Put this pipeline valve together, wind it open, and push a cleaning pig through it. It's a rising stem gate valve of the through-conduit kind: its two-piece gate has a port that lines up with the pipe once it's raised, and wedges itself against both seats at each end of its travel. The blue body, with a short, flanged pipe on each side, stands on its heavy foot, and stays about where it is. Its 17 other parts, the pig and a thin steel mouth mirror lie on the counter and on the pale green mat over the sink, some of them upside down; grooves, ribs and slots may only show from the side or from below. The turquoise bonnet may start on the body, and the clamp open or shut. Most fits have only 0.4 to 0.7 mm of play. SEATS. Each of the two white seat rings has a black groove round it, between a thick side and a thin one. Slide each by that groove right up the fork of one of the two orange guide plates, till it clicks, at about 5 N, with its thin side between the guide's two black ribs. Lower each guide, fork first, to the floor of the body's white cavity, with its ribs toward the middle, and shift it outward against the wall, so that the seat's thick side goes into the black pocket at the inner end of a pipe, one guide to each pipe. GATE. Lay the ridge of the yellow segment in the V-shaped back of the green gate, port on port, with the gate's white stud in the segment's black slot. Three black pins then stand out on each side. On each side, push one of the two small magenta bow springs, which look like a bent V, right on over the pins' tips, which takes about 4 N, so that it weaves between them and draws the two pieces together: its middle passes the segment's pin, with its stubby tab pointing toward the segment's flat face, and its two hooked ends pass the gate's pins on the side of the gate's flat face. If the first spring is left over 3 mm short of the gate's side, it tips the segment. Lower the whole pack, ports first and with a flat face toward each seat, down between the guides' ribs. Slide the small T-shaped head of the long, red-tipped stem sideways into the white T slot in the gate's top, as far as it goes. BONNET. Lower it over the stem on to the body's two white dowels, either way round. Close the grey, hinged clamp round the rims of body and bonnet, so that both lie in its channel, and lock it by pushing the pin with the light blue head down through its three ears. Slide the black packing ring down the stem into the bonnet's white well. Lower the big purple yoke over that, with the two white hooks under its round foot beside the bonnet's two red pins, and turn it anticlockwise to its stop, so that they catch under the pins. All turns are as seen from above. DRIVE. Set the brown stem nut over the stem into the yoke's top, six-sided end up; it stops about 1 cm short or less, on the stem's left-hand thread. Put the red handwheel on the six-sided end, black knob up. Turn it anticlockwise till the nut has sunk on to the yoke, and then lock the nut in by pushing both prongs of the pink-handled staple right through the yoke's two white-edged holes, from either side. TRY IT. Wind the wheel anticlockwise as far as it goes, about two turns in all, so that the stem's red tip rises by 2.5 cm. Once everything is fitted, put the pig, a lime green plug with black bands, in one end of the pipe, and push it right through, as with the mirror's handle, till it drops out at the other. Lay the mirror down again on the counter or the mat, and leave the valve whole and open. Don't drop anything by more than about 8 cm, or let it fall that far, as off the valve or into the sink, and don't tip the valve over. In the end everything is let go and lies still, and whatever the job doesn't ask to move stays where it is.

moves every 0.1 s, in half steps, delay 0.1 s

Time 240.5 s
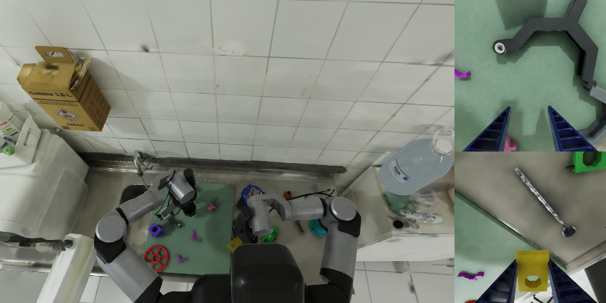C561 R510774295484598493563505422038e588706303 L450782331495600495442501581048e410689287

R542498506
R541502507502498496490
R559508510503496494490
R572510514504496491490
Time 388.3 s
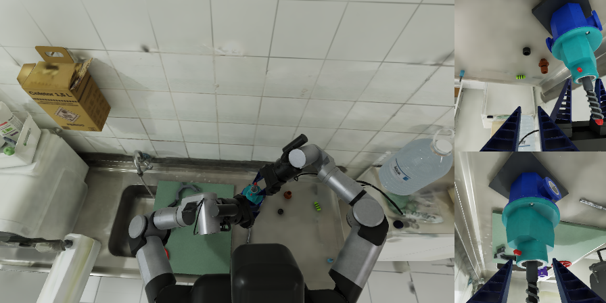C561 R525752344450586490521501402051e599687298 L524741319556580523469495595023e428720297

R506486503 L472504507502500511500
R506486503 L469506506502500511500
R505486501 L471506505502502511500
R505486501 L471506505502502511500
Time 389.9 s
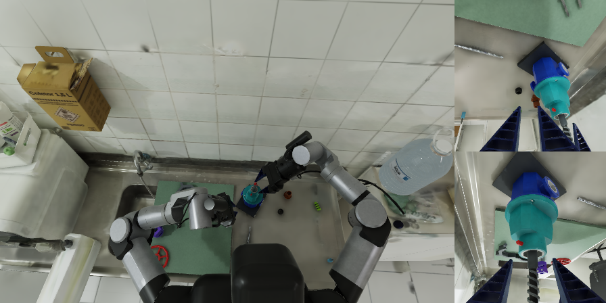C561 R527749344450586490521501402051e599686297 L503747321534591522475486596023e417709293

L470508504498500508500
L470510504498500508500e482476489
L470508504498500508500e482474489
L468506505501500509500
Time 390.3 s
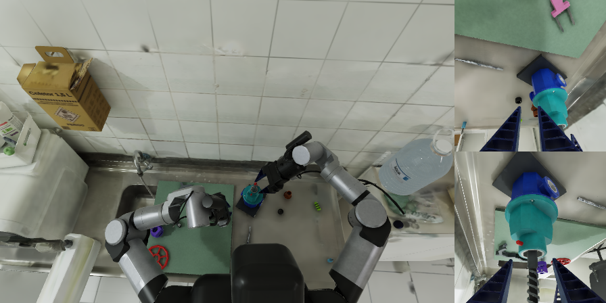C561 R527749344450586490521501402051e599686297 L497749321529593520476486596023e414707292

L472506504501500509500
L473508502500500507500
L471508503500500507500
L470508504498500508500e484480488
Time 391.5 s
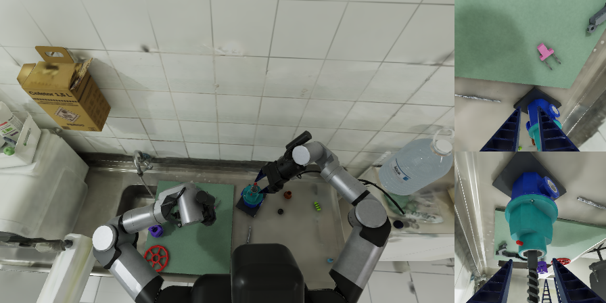C561 R527749344450586490521501402051e599686297 L480754322514597517480486597023e408701287

L471506505500500507500
L470506504499500505500
L470506504499498505500
L470508504497498506500
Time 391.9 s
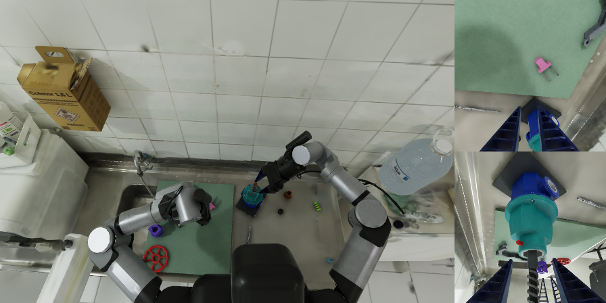C561 R527749344450586490521501402051e599686297 L474756323510598517481485597023e406698285

L474508503497500506500
L471508503499498505500
L471510503499498505500e491484489
L470510504498500508500e491482489
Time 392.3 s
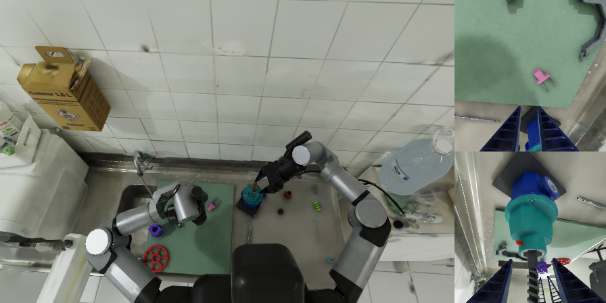C561 R527749344450586490521501402051e599686297 L469758323505599515481486597023e405698284

L470506504498500508500
L470506504499498505500
L470508504499498505500
L470510504497498506500
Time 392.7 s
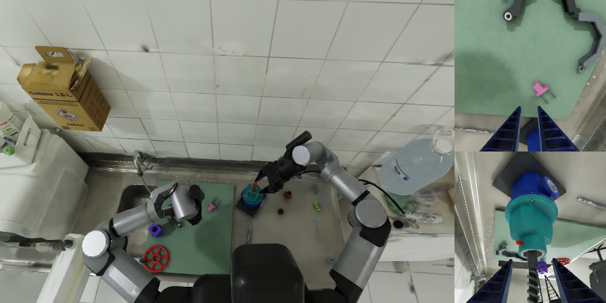C561 R527749344450586490521501402051e599686297 L463759323501599514482487598023e403696282

L473508502499498505500
L473508502499498505500
L473510502497500506500
L470510504497500506500
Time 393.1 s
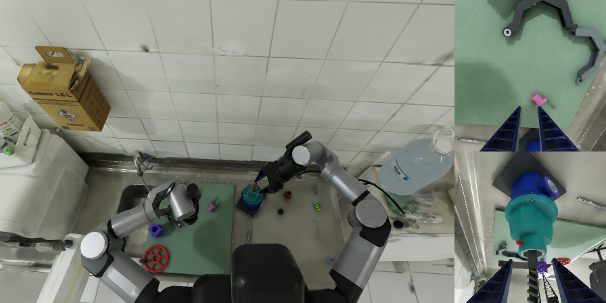C561 R527749344450586490521501402051e599686297 L458761324497599512483488598023e402695281

L470510504499498505500e494486490
L469510502499498505500e494486490
L470508504497498506500
L470510504497498506500
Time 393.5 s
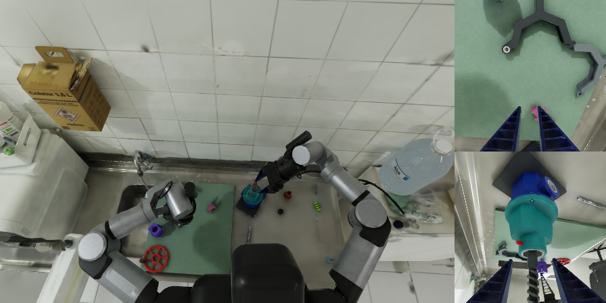C561 R527749344450586490521501402051e599686297 L452764324492599510483489598023e401694279

L474510503
L473510502498498504500
L471510503496498505500
L471510503497498506500
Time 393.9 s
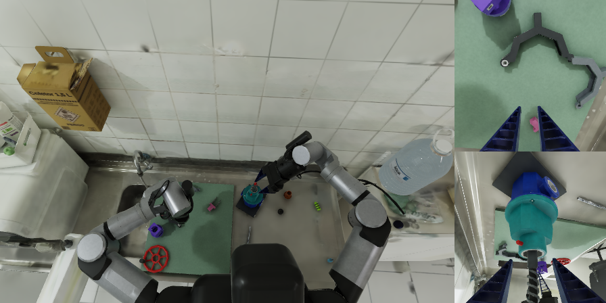C561 R527749344450586490521501402051e599686297 L447766324489599508483491598023e401695279

L471512503497498506500
L470512501496498505500
L469512502496496505500e496488493
L469512502499496505500e497488495
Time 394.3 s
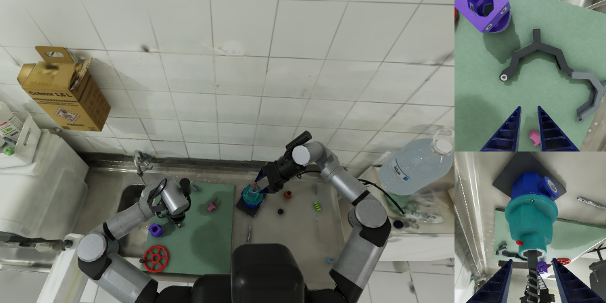C561 R527749344450586490521501402051e599686297 L442769324485599505482493598023e400695278

L474508503499498505500
L476508502
L473512502496498505500
L471514503496496505500
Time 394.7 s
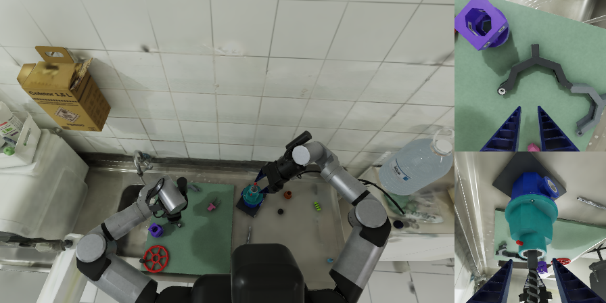C561 R527749344450586490521501402051e599686297 L437771325482598503481494598023e400694277

L474514503496498505500
L475514501
L478512501498498504500
L478510501498496504500
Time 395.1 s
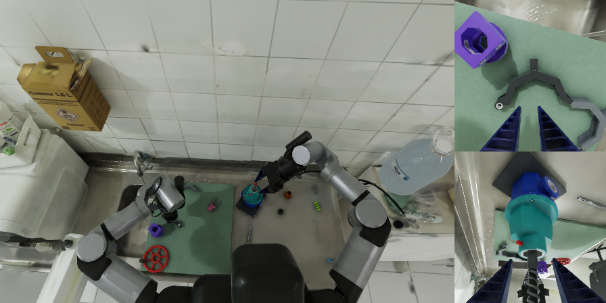C561 R527749344450586490521501402051e599686297 L432773325479598501481495598023e400695277

L480508502498498504500
L482508501
L488506500
L488506500499498503500
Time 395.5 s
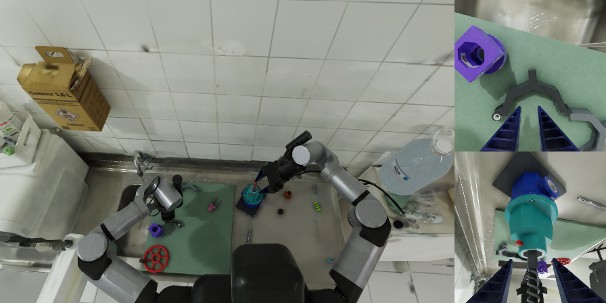C561 R527749344450586490521501402051e599686297 L429775325478598499480496598023e400695277

L488506503498498504500e505492504
L489508502e505490504
L490504503
L489502502498498501500
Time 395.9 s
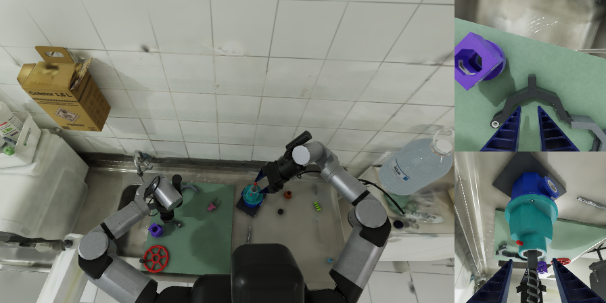C561 R527749344450586490521501402051e599686297 L427777325476597498480497598023e400695278

L489502502
L494504501
L494504501
L491504501499500503500
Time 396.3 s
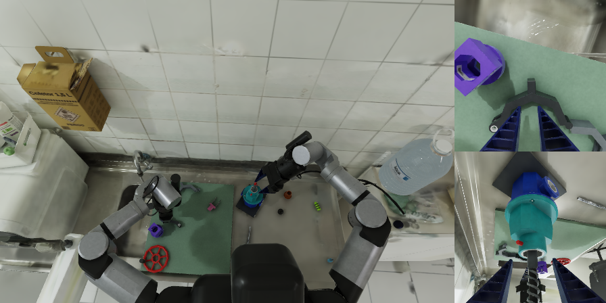C561 R527749344450586490521501402051e599686297 L426777325476597497479498598023e400695278

L491504501
L494504501498498501500
L494504501
L493504500
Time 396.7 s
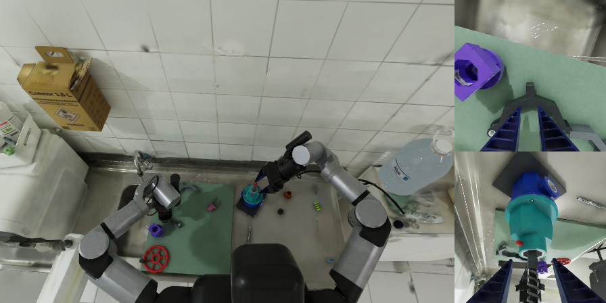C561 R527749344450586490521501402051e599686297 L424778325475597496479498598023e400695278

L493504500
L491504501498498501500
L491504501
L494504501
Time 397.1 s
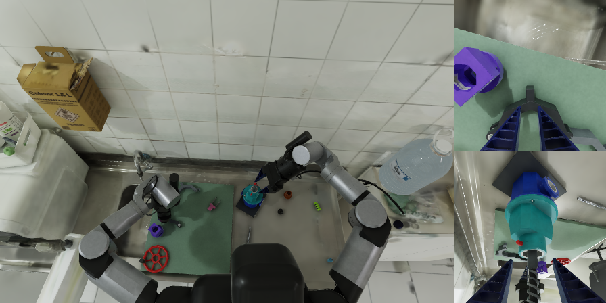C561 R527749344450586490521501402051e599686297 L423779325475597495478499598023e400696278

L496502500
hold
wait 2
L498506501
L496512500
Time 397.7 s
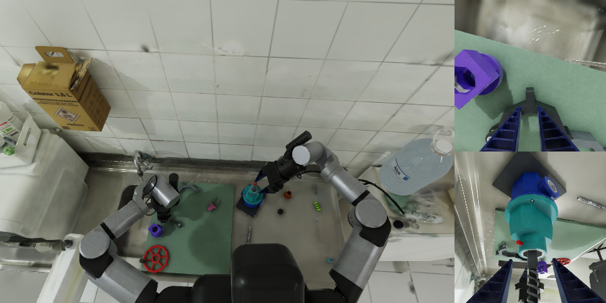C561 R527749344450586490521501402051e599686297 L423780325475597495478499598023e400696278

L495514499
L495514499
L497512499
L497510499
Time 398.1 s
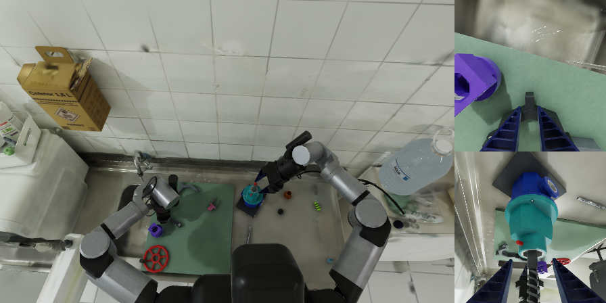C561 R527749344450586490521501402051e599686297 L422782325474597495478499598023e400697277

L498510501
L497510499
L497508499
L498508501
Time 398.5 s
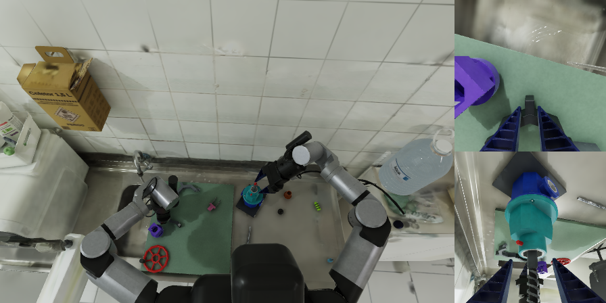C561 R527749344450586490521501402051e599686297 L421784325475597495478499598023e400698277

L498508501
L499508498
L499506498
L500506500
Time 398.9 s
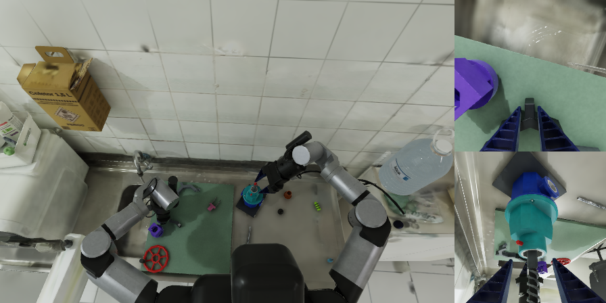C561 R527749344450586490521501402051e599686297 L421786325475597495478499598023e400698277

L498506501
L498506501
L497506499
L499508498
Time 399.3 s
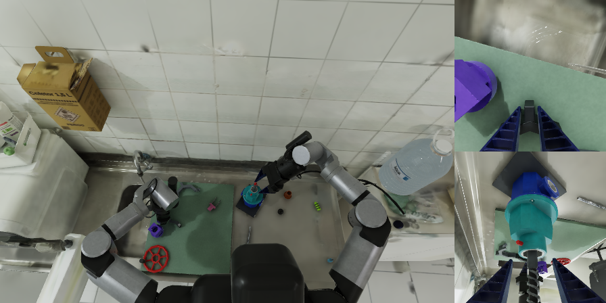C561 R527749344450586490521501402051e599686297 L420787325475597495478499598023e400699277

L499508498
hold
hold
L501500502498500501477
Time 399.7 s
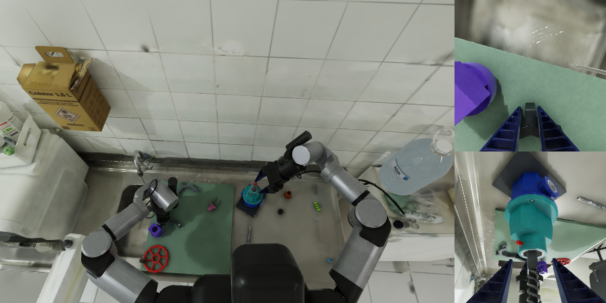C561 R527749344450586490521501402051e599686297 L420788325475597495478499598023e400699277

L501500502498500501477
L501498502501500502489
L500498500501500502489
L500498500500500500489
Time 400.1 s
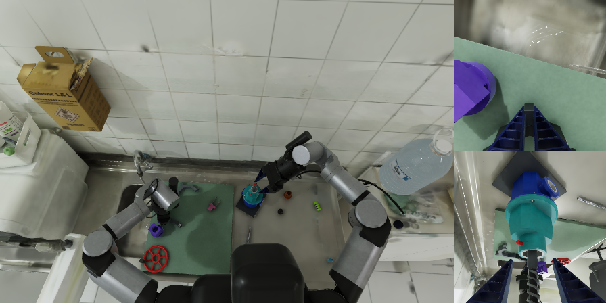C561 R527749344450586490521501402051e599686297 L420788325474596495478499598012e400699278

hold
hold
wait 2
L499488503
L499476503
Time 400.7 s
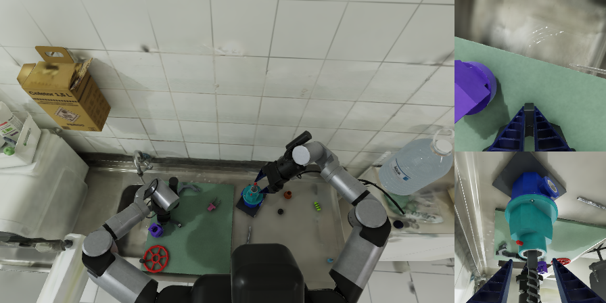C561 R527749344450586490521501402051e599686297 L420787325474596494478500598012e400699278

L502478503
L506478503502506499490
L507476500499510498490
L506476503499510498490
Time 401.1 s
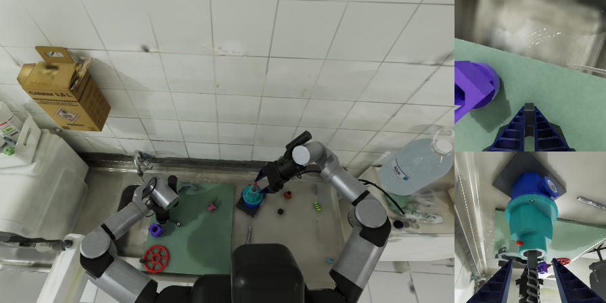C561 R527749344450586490521501402051e599686297 L421782325474596495481500598012e400697277

L515482503498520497490
L523486500497534495490
L528488500496538493490
L530490499496536493490
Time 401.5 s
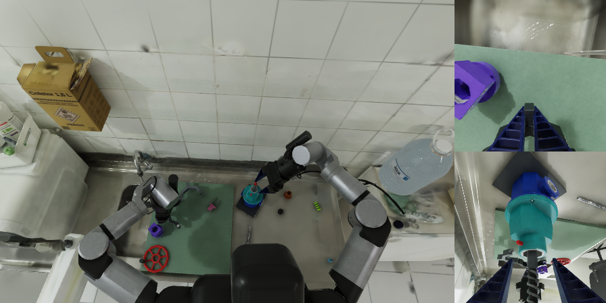C561 R527749344450586490521501402051e599686297 L424779325476597498502503600012e400695277

L519494501498522497490
L519494501499522498490
L528494500498530497490
L523494500498522497490
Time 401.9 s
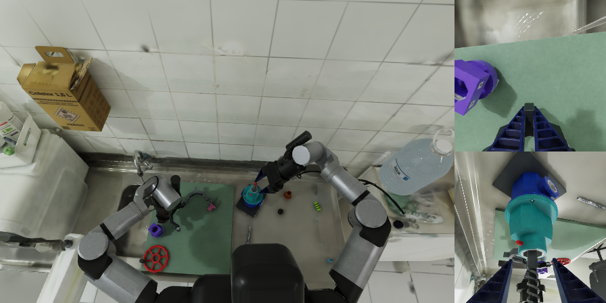C561 R527749344450586490521501402051e599686297 L428778325478598500521504598012e400695277

L523494500498524497490
L530494499497532495490
L524496498497524495490
L524496498498522497490
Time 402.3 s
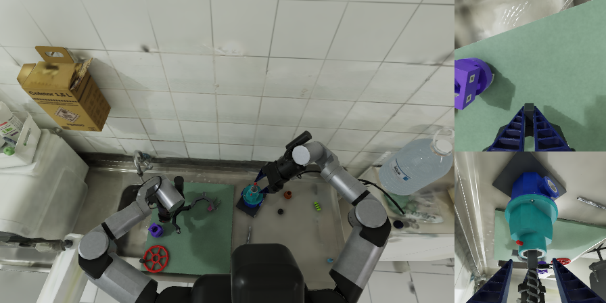C561 R527749344450586490521501402051e599686297 L432777325481598502538506592012e400695278

L530496499498530497490
L527496498498524497490
L524496498498524497490
L530496496498530497490
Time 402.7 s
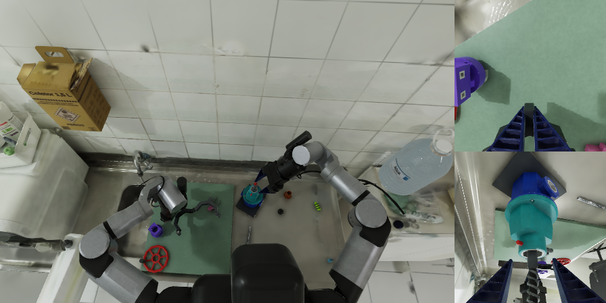C561 R527749344450586490521501402051e599686297 L436776324483598504554506584012e401695279

L529496497498524497490
L527496498498524497490
L529496497500528496490
L528498496500524496490
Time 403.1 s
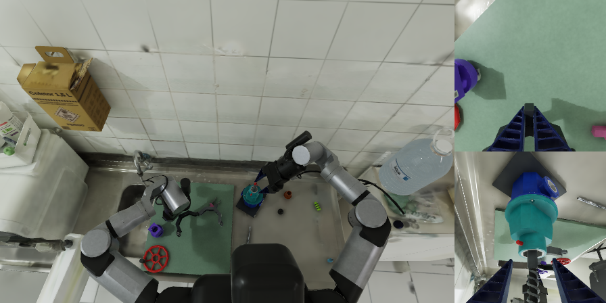C561 R527749344450586490521501402051e599686297 L442775324486599505570506572012e402695280

L528498496498526497490
L533498497498530497490
L529498497498524497490
L528498496500524496490
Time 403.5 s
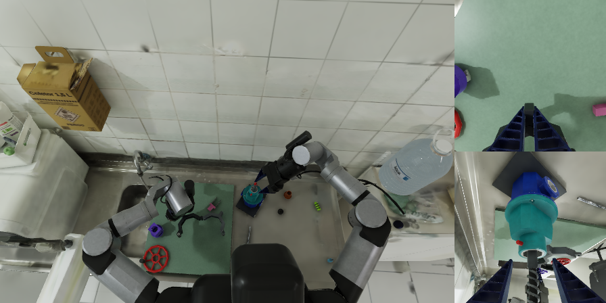C561 R527749344450586490521501402051e599686297 L446775323489599506581505558012e403695281

L530498496500528496490
L528500496499526498490
L529500495499526498490
L531500494500528496490
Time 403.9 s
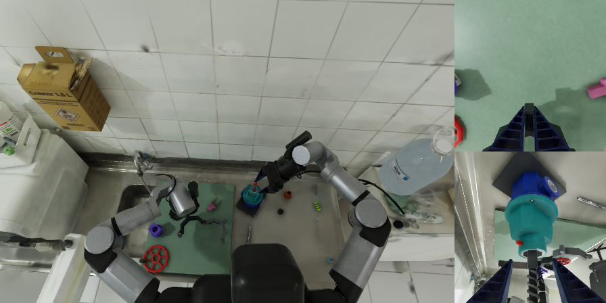C561 R527749344450586490521501402051e599686297 L451775322492599508591504541012e404696283

L528500496500524496490e504514507
L528500496501526497490e507516508
L530502492498530497490
L528502493498524497490
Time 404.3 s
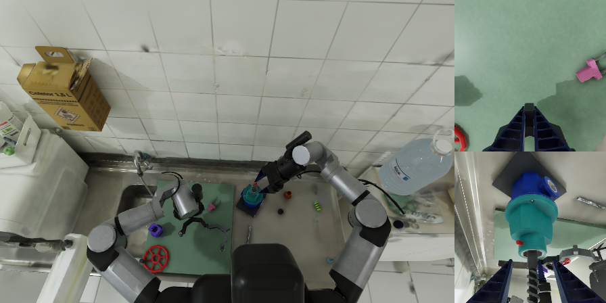C561 R527749344450586490521501402051e599686297 L457775321496600509597502522012e405697284

L527502494501524497490
L531500494501530497490
L529500495501526497490
L529500495501524497490
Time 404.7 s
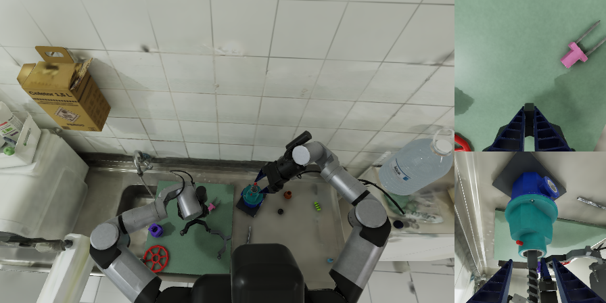C561 R527749344450586490521501402051e599686297 L462775320499600509600501505012e407698286

L531502494500528496490
L527502494500526496490
L527502494501524497490
L530504492502528496490
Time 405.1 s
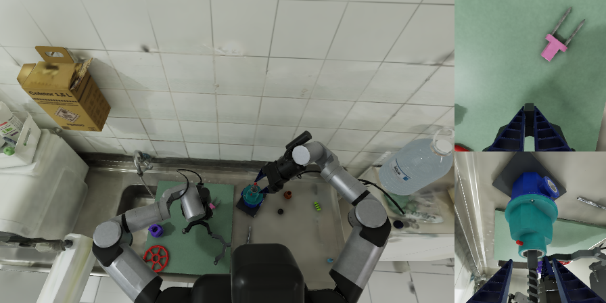C561 R527749344450586490521501402051e599686297 L467775319502600509599499486012e408700287

L528504493502526496490
L526504492501526497490e509518508
L529506490501530497490e510520510
L526506490501524497490
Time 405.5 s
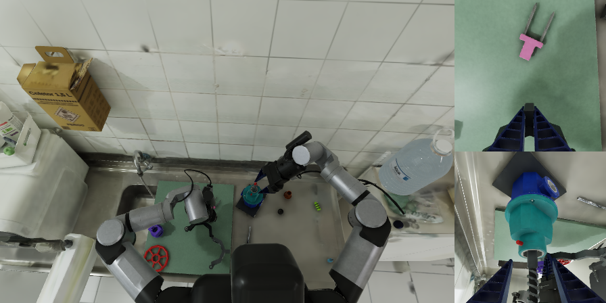C561 R527749344450586490521501402051e599686297 L472776318506599510594498466012e410701289

L526506492501524497490
L529506490501530497490
L525506491501524497490
L523506492501524497490
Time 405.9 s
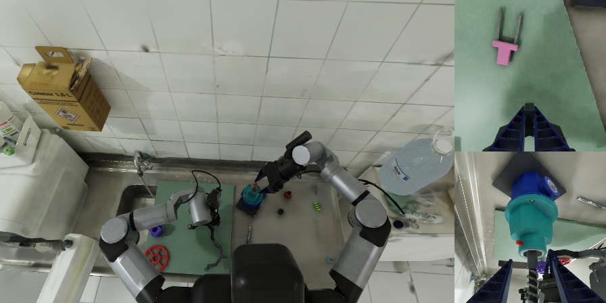C561 R527749344450586490521501402051e599686297 L477777317510599509587496450012e412703290

L527508491502530496490
L525506491501524497490
L524508489501524497490
L525508491502530496490
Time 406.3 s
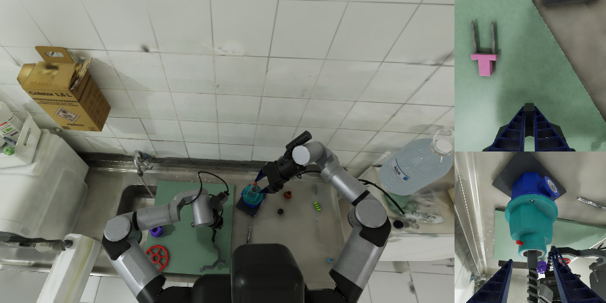C561 R527749344450586490521501402051e599686297 L481778316513599509575496435012e413705291

L520508491501524497490
L520508491501522497490e506522503
L522508490502524496490e506524503
L522508490502524496490
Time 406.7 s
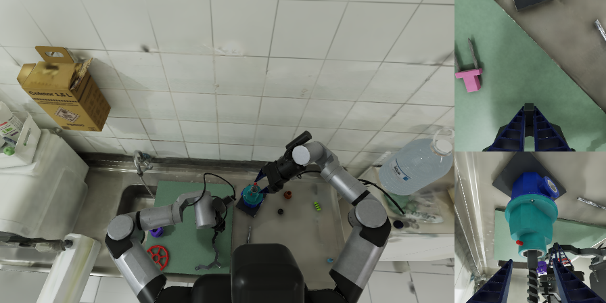C561 R527749344450586490521501402051e599686297 L485779314516598508562496422012e414707292

L520508491502522496490
L518508492501520497490
L516508491502520499490
L515508494502518499490
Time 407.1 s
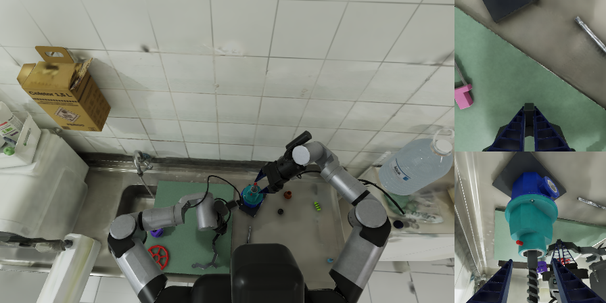C561 R527749344450586490521501402051e599686297 L488780313519598507549497413012e415709292

L510504494501510497490
L510504494501510497490
L509506495502514499490
L510506494502514499490
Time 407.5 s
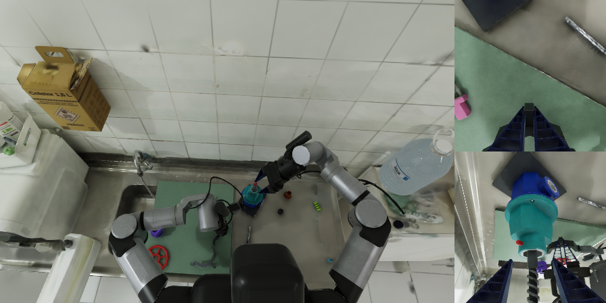C561 R527749344450586490521501402051e599686297 L490781313521598507541498409012e416709293

L510506494501512497490
L509504492501510497490
L508506493501510497490
L508506493500510500490
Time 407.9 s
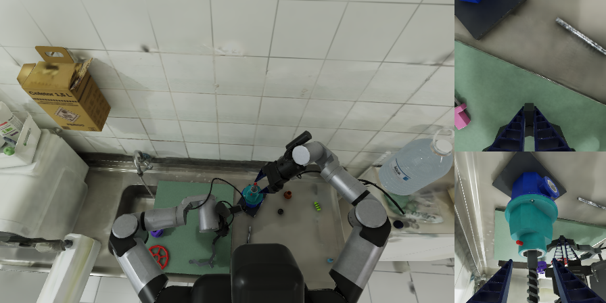C561 R527749344450586490521501402051e599686297 L492782312523597507534499406012e416710293

L506506494500508500490
L509504495502510499490
L509504495501510497490
L508504493501510497490
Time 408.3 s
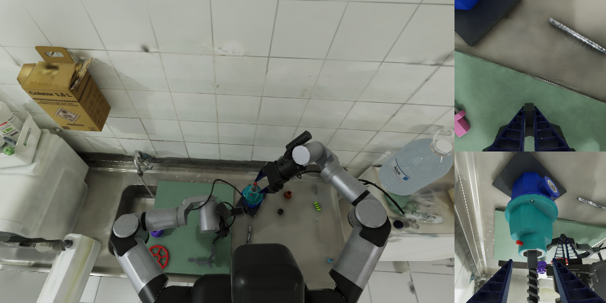C561 R527749344450586490521501402051e599686297 L493782312523597506528500404012e417710293

L508506493502510499490
L509506495502512499490
L509506492499512498490
L506504494499508498490
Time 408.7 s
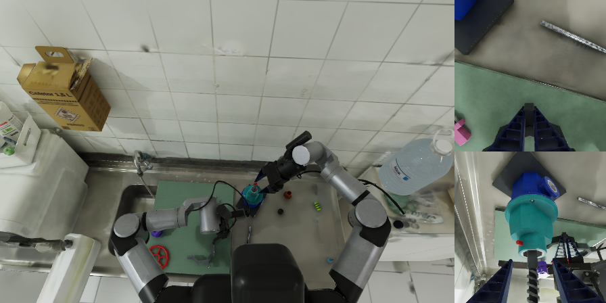C561 R527749344450586490521501402051e599686297 L494783311524597506520501402012e417711293

L504504495
L502502496e502514499
L502502496e502512499
L503502498
